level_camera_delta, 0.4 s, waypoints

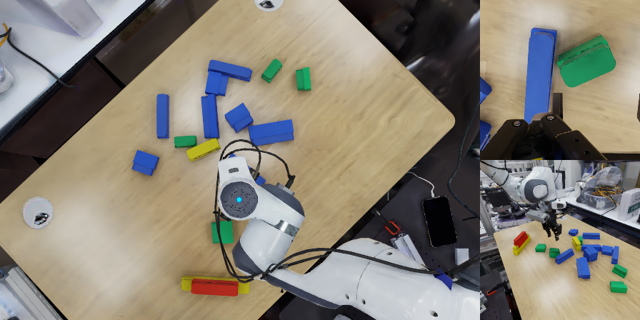R 3 1198 -1, 1 100 3, -54 3 -84, 60. Camera 1339, 0 100 7, 100 0 0

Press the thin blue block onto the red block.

R504531575497513501499
